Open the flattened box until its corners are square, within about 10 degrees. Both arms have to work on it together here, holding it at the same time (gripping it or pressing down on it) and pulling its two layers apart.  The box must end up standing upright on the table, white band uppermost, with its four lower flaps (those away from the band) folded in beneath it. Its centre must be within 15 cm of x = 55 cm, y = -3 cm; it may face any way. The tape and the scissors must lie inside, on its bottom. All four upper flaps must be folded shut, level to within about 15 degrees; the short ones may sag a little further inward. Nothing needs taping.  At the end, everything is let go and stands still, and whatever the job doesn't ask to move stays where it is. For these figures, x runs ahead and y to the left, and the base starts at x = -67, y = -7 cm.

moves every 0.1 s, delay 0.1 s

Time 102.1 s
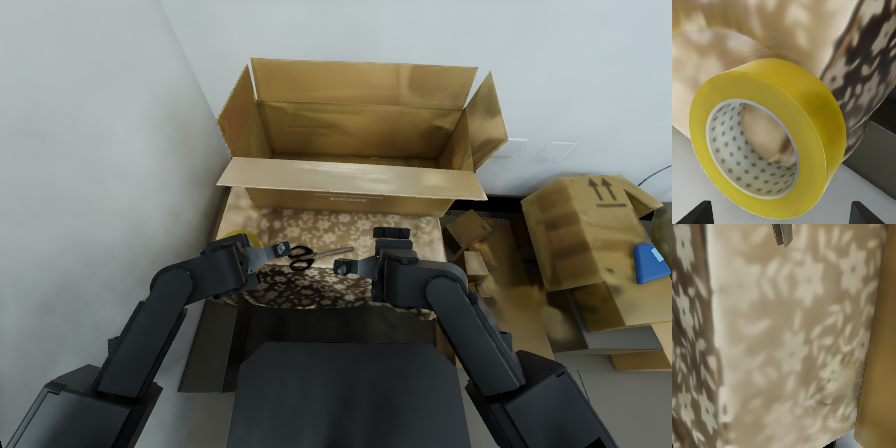C561 R524642307501584554504446584094e575614228 L448643307485589544529546416055e411605223

L497513498494497498500
L498512497494498498500
L499509498497499499500e508505499
L501507498e508504497
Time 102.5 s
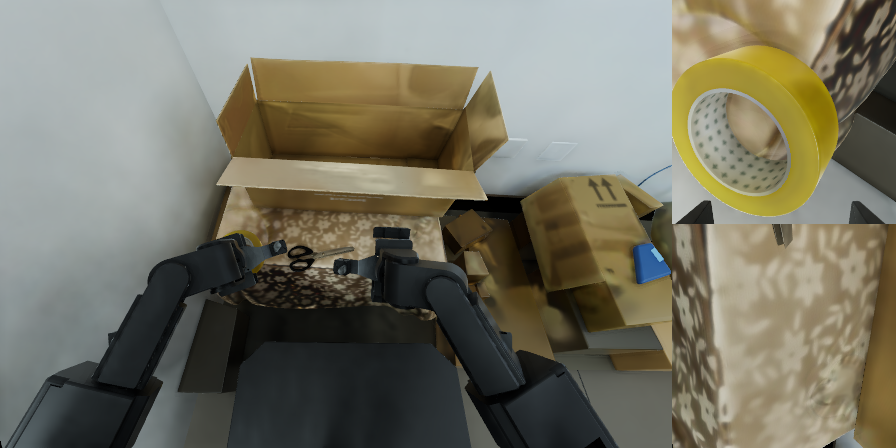C561 R524642307501584554504446584094e575614228 L446644307486591539531542415055e411606224

L503508497
L501508496
L500508495
L502506496
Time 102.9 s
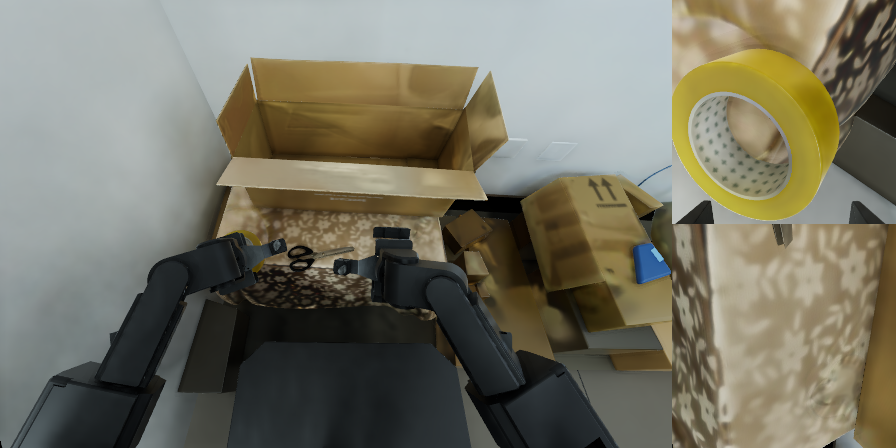C561 R524642307501584554504446584094e575614228 L446645307486591539532541415055e412606224

L502504498
L501503499
hold
hold
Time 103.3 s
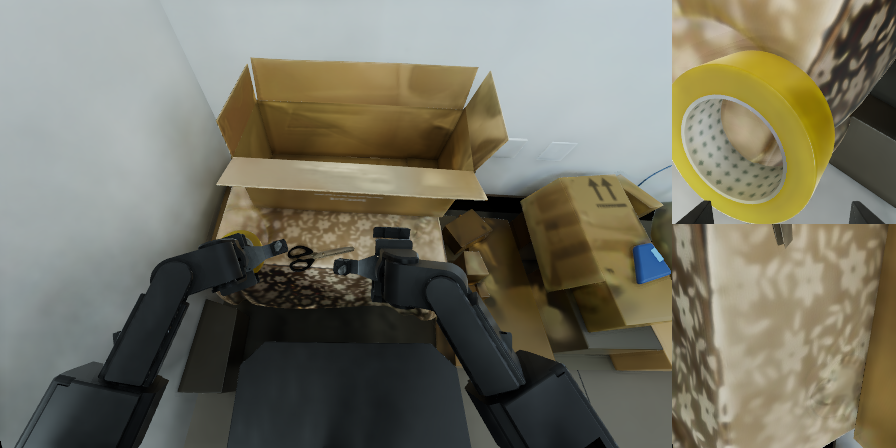C561 R524642307501584554504446584094e575614228 L447646307486591538532541415055e413607224

hold
L494514498494495498500
L489525497489492495500
L492522498491493495500
L493517505496497498500
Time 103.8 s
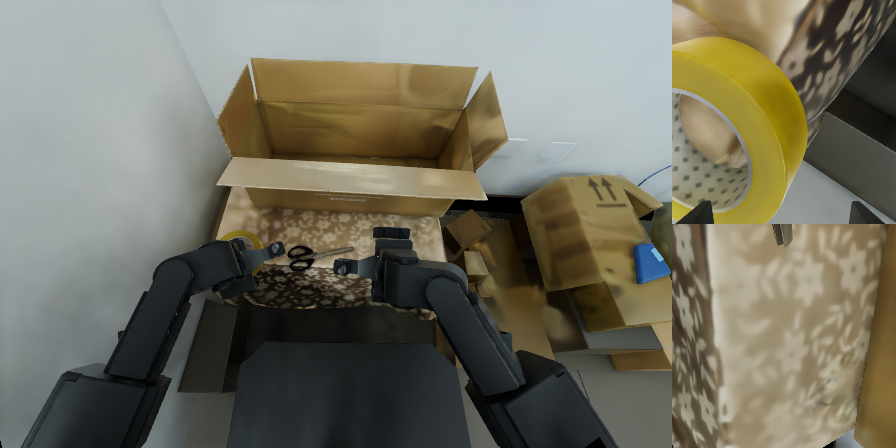C561 R524642307501584554504446584094e575614228 L444652304487595528538531413055e414607224

L499515508498499498500
L498517506
L499510505499500499500
L501508503
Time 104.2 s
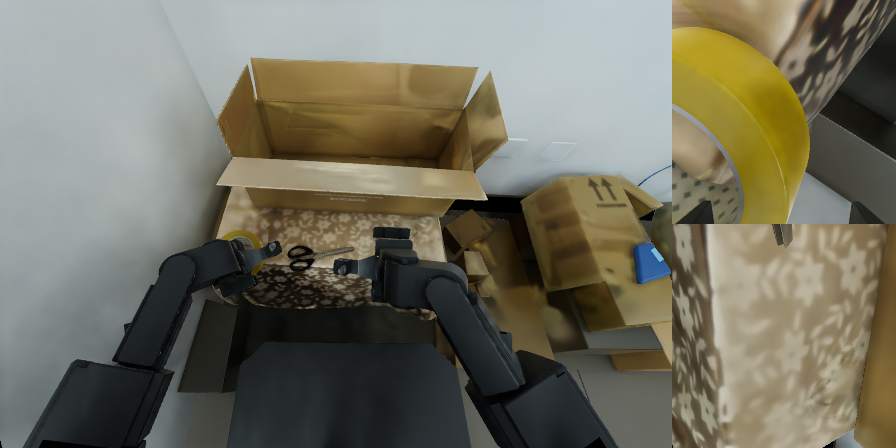C561 R524642307501584554504446584094e575614228 L443659306488596525541527413055e414607226

L500507505499500499500
L499507505
L500507505
L500506504499500500500
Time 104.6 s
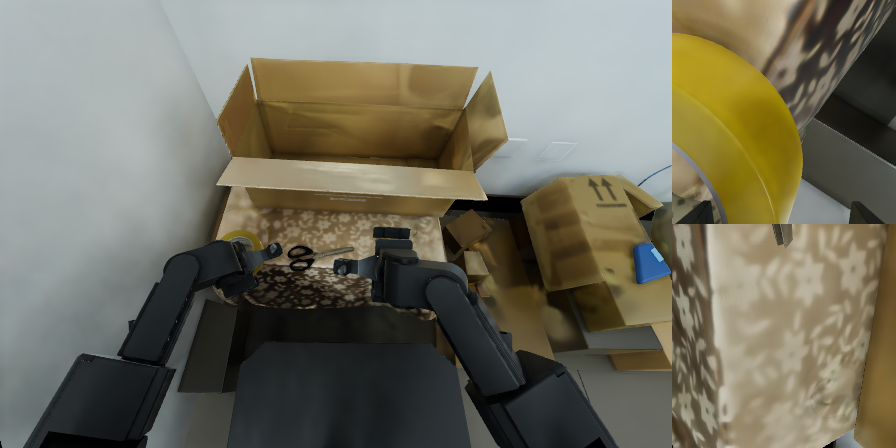C561 R524642307501584554504446584094e575614228 L443663306489597523541525413055e414607227

L501506504
L501506506499500499500
L501504504
L501501504500500499482
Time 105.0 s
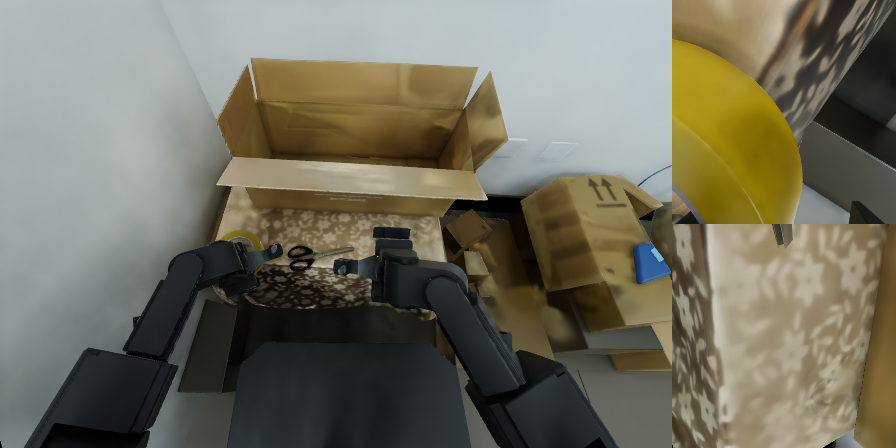C561 R524642307501584554504446584094e575614228 L442665307489597521542523412055e415608228

L502499503501501499482
L501498503501500500491
L500498502
L501498502
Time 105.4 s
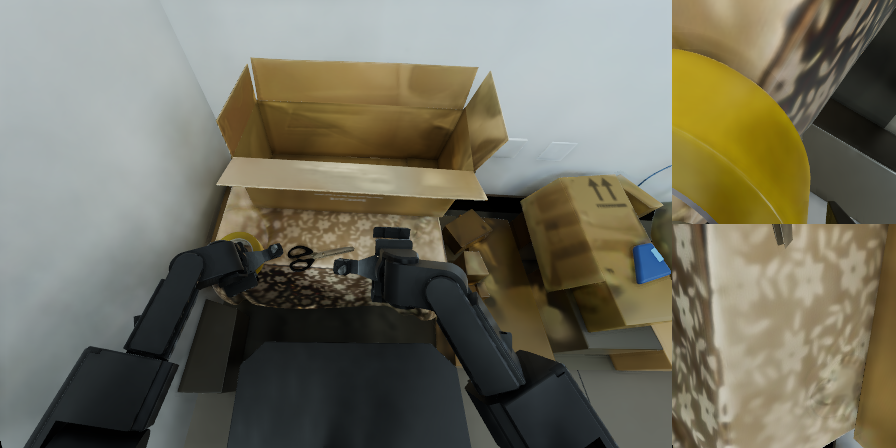C561 R524642307501584554504446584094e575614228 L442665307490597521542523412036e415608229

L501498503
L501498503501501500482
L501498502500501500482
L500499501500500500491
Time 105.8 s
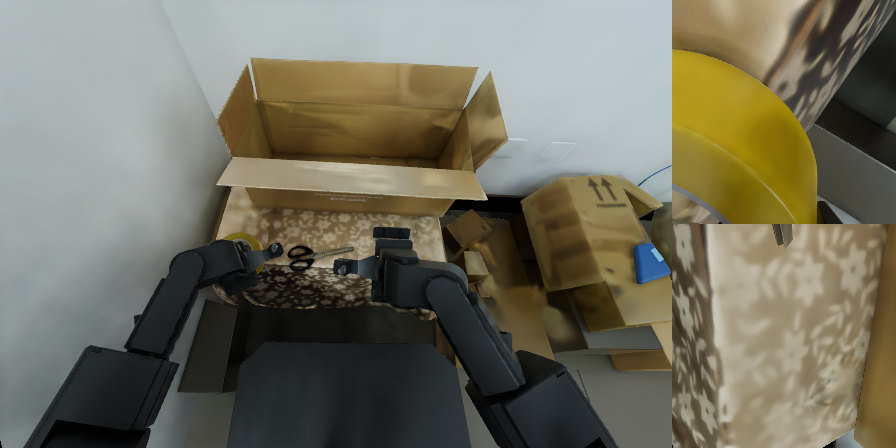C561 R524642307501584554504446584094e575614228 L443665307490597521541523412026e415608229

L500498502501500499495
L500499502501500499495
L499499501500500500494
L499499501500500500476
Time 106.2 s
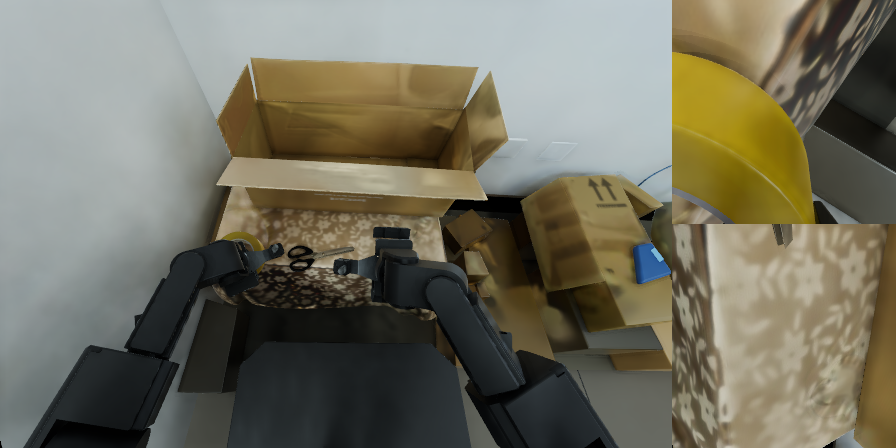C561 R524642307501584554504446584094e575614228 L443665307490597521541523412025e415608229

L499499501
hold
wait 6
L507484498506504503490
L514469496513508506490
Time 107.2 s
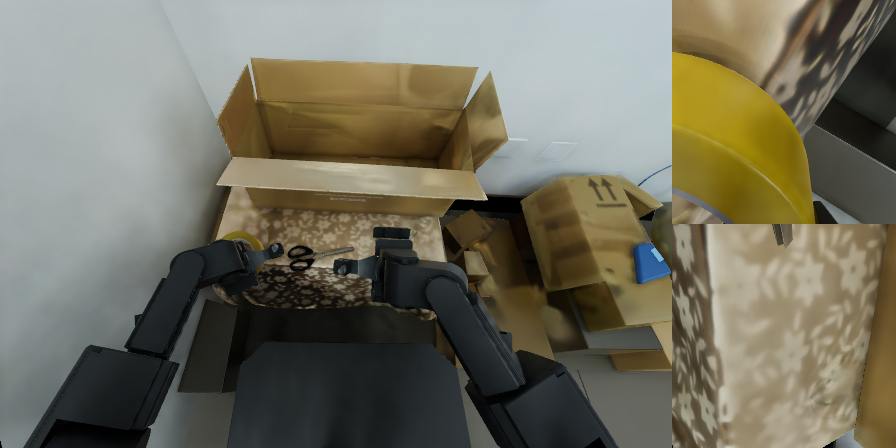C561 R524642307501584554504446584094e575614228 L443664308489597523540526412025e414607228

L520459495517512505490
L517462489516513505490
L508462493517512506490
L509462494517512504490
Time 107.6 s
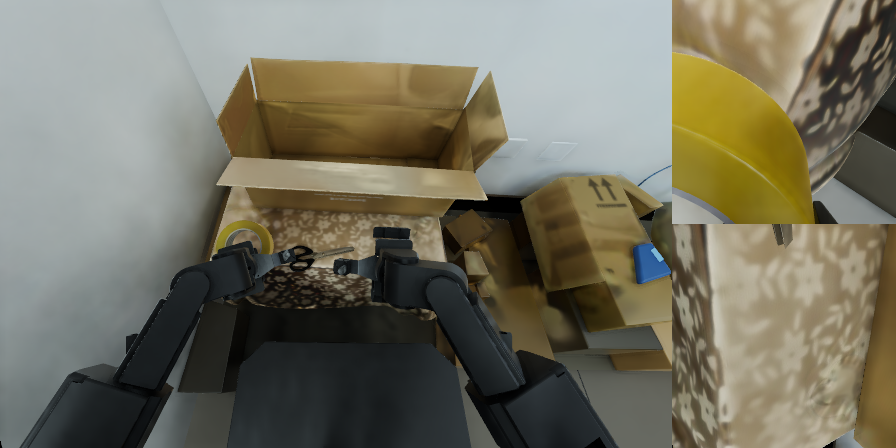C561 R524642307501584554504446584094e575614228 L450651307488589545526546415025e412606223

L509463493516512505490
L511464491515512504490
L513461495516512502490
L513458498516512502490
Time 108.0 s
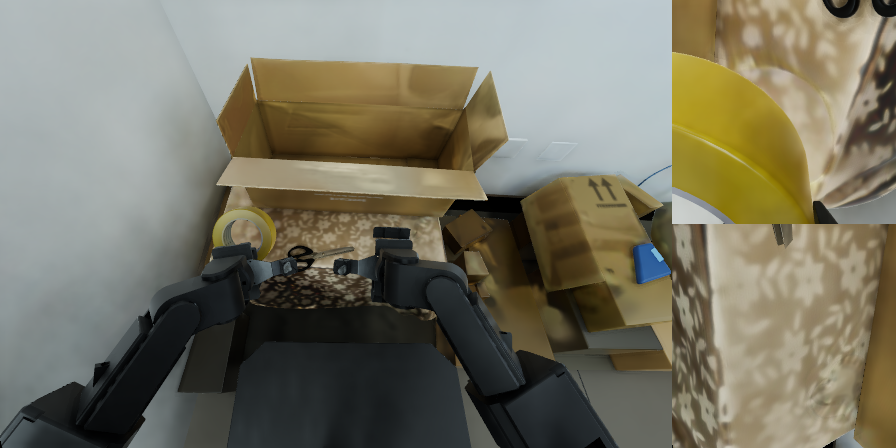C561 R524642307501584554504446584094e575614228 L454634307494573568509569428025e404601219

L514456500516513501490
L515456500516513501490
L512458507513510501490
L513459515511508500490
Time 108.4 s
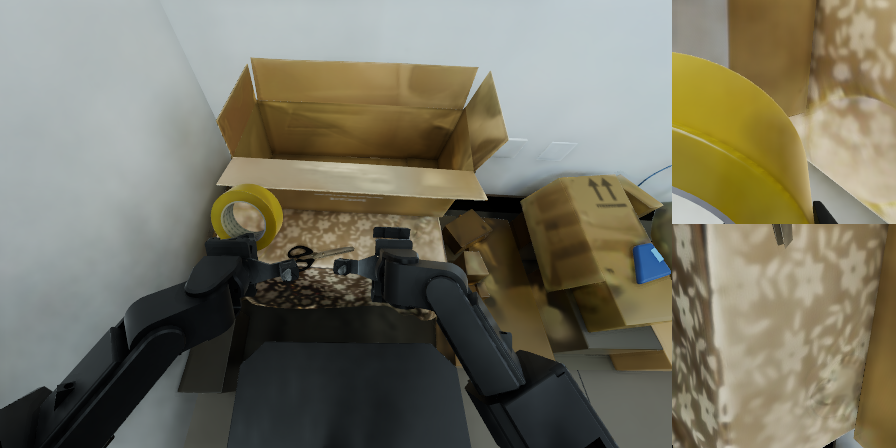C561 R524642307501584554504446584094e575614228 L459620308504559581498581441025e398597221

L510457535508504500490
L508457546505502500490
L504462548505499499490
L506476540501498498490
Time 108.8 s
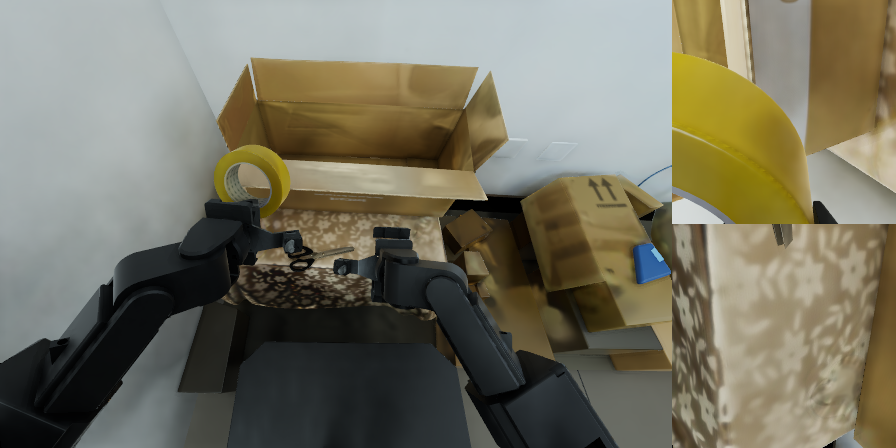C561 R524642307501584554504446584094e575614228 L464602323510551585493586449025e400598237

L504488534497498499490
L502491526
L501493529497498499490
L503501531491499500490
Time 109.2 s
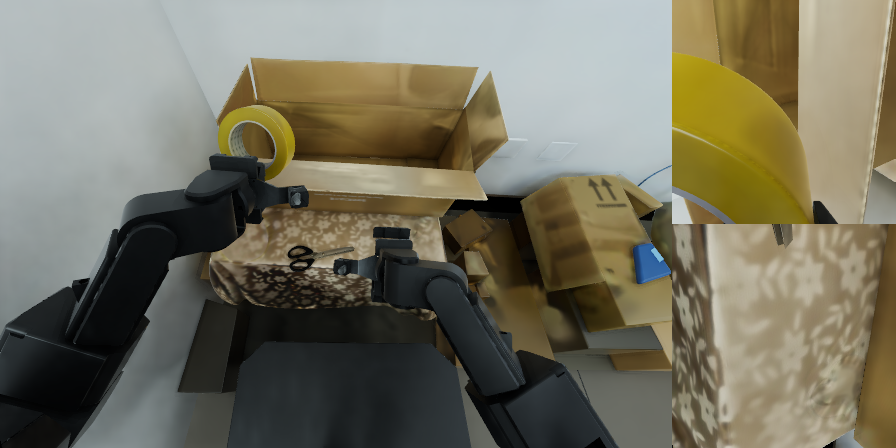C561 R524642307501584554504446584094e575614228 L465599332509554583493584446025e405599250

L504496542491498499490
L502495532494498499490
L502499530493498499490
L504502532490499500490
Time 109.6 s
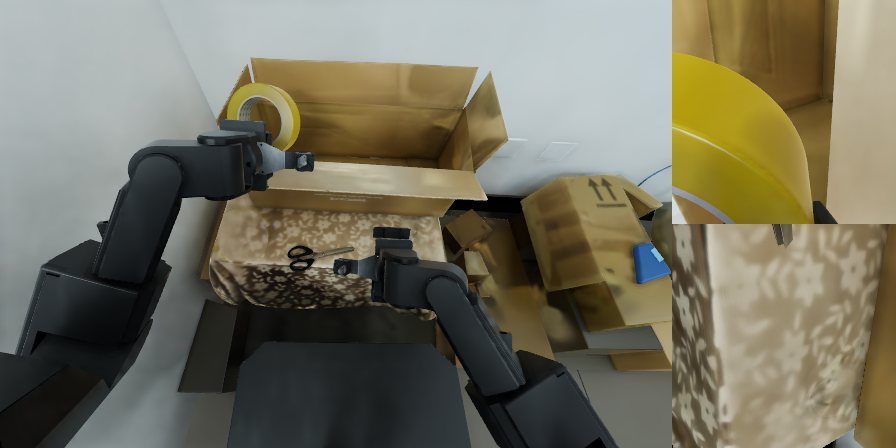C561 R524642307501584554504446584094e575614228 L467598344508564576491576436025e412596266

L505497542490498499490e516483543
L504497531493498498490e508484531
L500509528490498501490
L504520528485500501490
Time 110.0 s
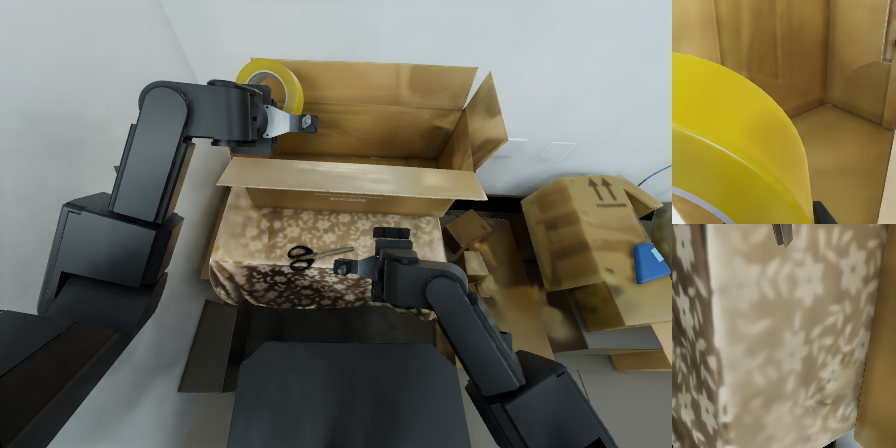C561 R524642307501584554504446584094e575614228 L468596357507572569492569428025e417590279

L505518531486499500490
L505516530486499500490
L504522529483499500490e508469534
L504521526485499500490e506468532
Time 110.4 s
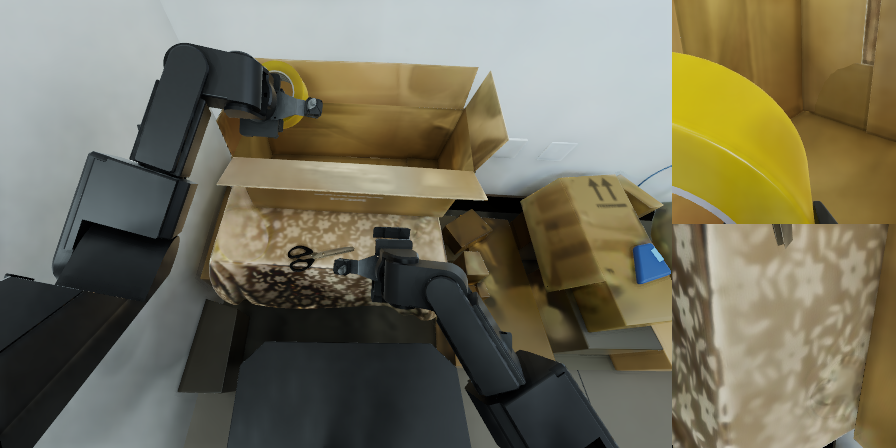C561 R524642307501584554504446584094e575614228 L470601367506583556491556418025e421584288

L498526520486499503490
L499536514484498502490
L502538511485498502490
L503538507486499501490e515476521
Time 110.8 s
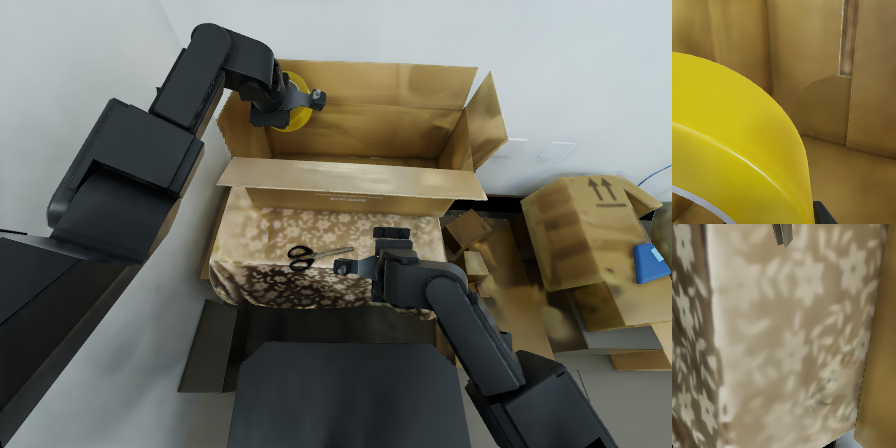C561 R524642307501584554504446584094e575614228 L470611375505592540491540409024e424573298

L501538505486499502490e516473522
L494540505485499504490
L498529503490499503490
L499528500494498503490
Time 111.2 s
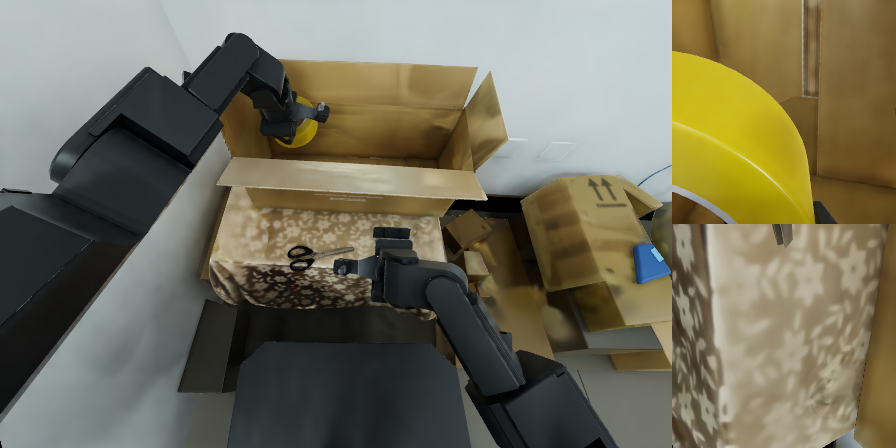C561 R524642307501584554504446584094e575614228 L471626377503598522490522403024e432563306

L500535500496499501490
L498541497495499502490
L499529497496499503490
L498527497497499502490
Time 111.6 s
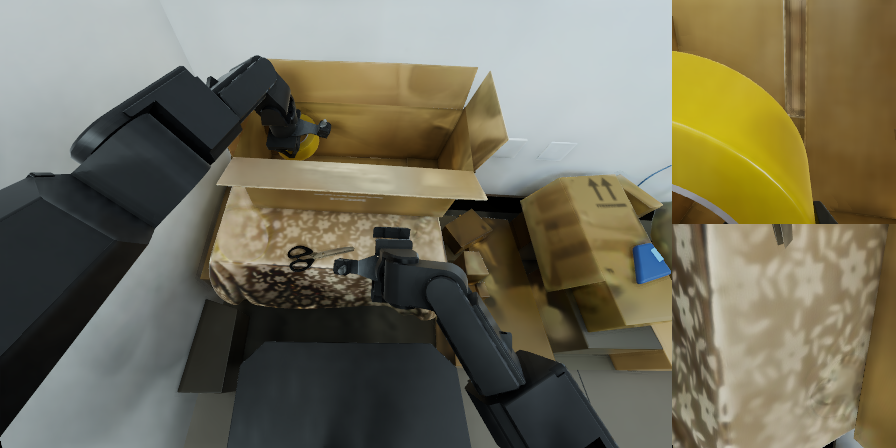C561 R524642307501584554504446584094e575614228 L471637377504598518490519402024e439561309

L499531501
L497536498498499503490
L497530494497499504490
L495513494496498504490
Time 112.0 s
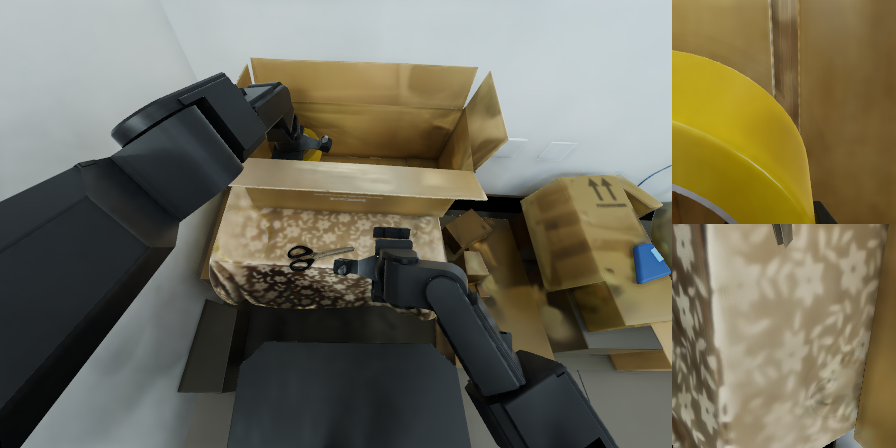C561 R524642307501584554504446584094e575614228 L473650377505598518489518402024e451558312

L490505498498497503490
R499500502 L491505504
Re495512501 L491510499
R498499503 L494511499
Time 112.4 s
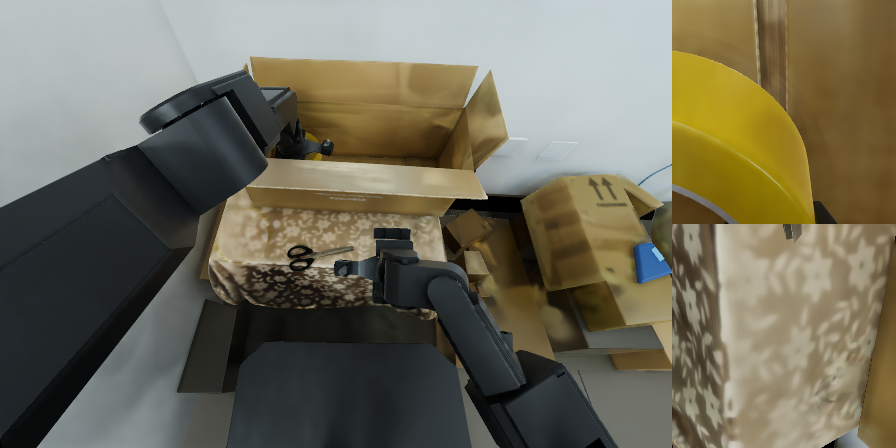C561 R525642306502585553503447585094e575615228 L471651376501599516490516402024e458556313

R498500503 L500508501e504507501
R499501502 L499510500e505508501
R499499502e495512502 L484510501500503508490
R499498503 L497510500
